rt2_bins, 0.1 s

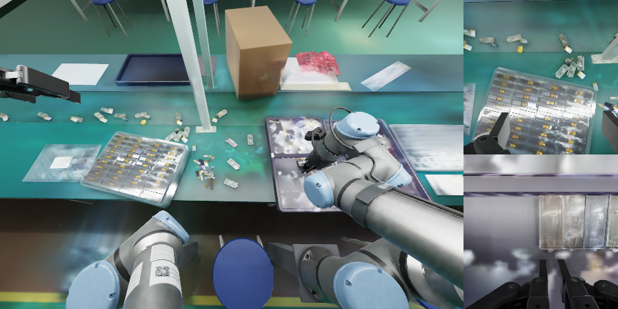R 357 -310 36, 0 0 -100, 5 -100 0, 12. L 374 374 408, 48 2 -88, 1 -100 -2, 88. Camera 125 0 640, 45 1 -89, 1 -100 0

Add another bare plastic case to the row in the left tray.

0 128 128 129 128 128 132 141 128 128 128 128 128 128 0
